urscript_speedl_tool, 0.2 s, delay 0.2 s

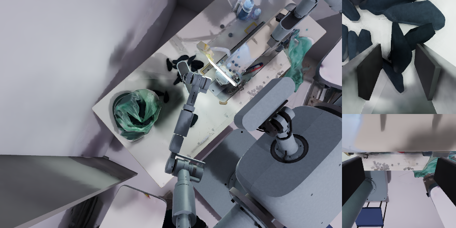R 438 1000 490, 1 100 1, 74 -1 67, 88. L 75 1287 401, 1 96 29, 40 26 -88, 40. Camera 1312, 0 99 17, 100 0 0

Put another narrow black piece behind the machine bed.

speedl(in_tool([0.000, 0.000, 0.000, 0.00, 0.00, 0.00]), a=5) # right
rq_move(1) # right
speedl(in_tool([-0.085, 0.038, -0.141, -0.32, -0.21, 0.53]), a=5) # left
rq_move(23) # left
